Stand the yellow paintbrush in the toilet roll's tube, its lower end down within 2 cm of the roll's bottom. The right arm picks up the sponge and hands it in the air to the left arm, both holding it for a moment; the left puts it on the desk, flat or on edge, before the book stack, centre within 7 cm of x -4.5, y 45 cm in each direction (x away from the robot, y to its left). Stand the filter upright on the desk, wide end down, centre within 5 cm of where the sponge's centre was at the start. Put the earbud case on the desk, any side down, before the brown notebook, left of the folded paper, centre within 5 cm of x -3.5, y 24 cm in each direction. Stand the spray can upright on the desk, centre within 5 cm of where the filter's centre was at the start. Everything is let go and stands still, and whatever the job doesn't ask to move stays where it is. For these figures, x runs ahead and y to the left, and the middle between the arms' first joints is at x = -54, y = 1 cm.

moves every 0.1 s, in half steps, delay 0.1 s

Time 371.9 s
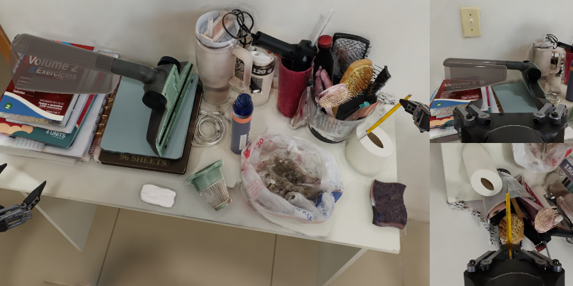C561 R591681374470551580405477479005e612658225 L411693340541529587591498458090e376699187

R505488509521462460496e504466505
R504496505514474471496e506470505
R507498502509484481496
R502498501503492491496
hold
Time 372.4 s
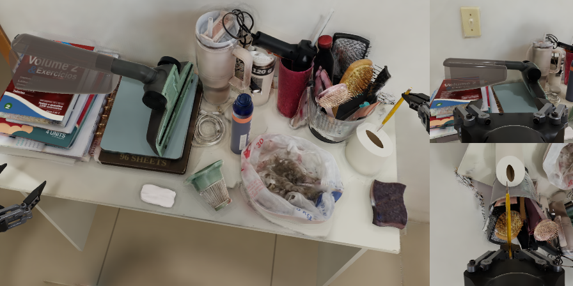C561 R591679376465549579409503458005e612653227 L411693340541529587591498458090e376699187

hold
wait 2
R486506502498500499496
R473510506495500497496
R473526506
R486538502
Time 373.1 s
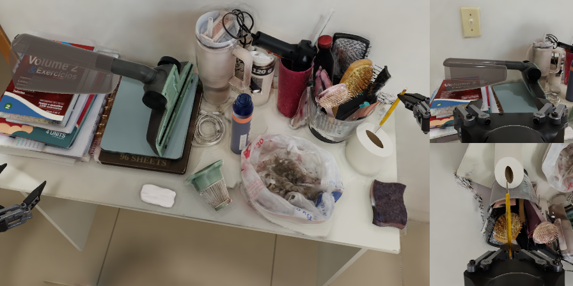C561 R588681377465551578410503457005e612654228 L411693340541529587591498458090e376699187

R498556499
R499560498
R499574498e499506498
R500588500e498510501
R503586497
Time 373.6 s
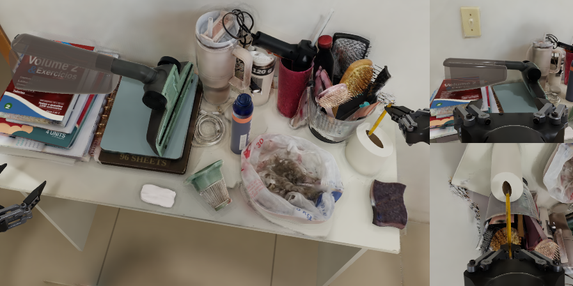C561 R587697377465551578410503457005e612656228 L411693340541529587591498458090e376699187

R501574498
R502552499
R502538499
R502516501499500498540
R502508499499500498540
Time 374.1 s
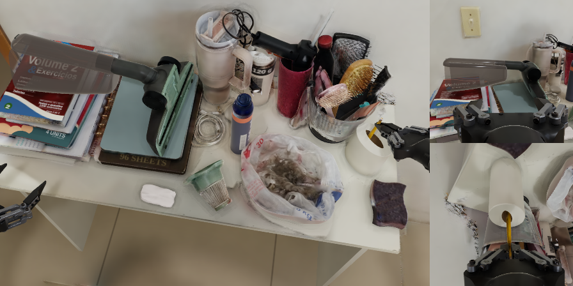C561 R587708377465552578410503457008e611659228 L411693340541529587591498458090e376699187

R502504499500500500533
R502502499500500500514
hold
hold
hold
